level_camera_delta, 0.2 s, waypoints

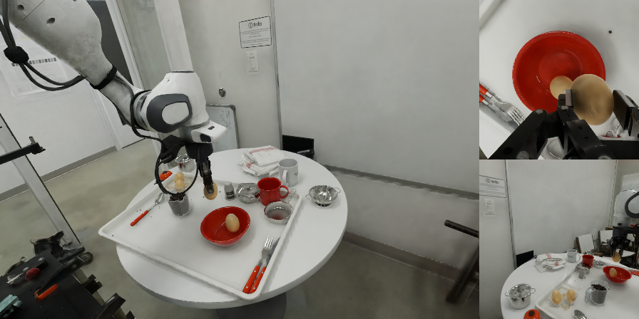R -153 397 613, 0 100 -1, -27 1 96, 41. Camera 585, -7 46 89, 99 14 0

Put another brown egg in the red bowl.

R522533443501494501459
